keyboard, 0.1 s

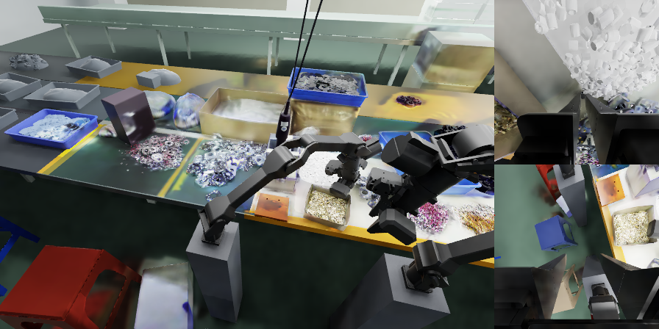R 290 467 304, -37 93 2, 46 17 87, 53. L 396 701 612, 24 97 8, 64 -22 74, 5. Camera 715, 0 68 73, 100 0 0

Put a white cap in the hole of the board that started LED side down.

R> x1 L> a3 r5 x5
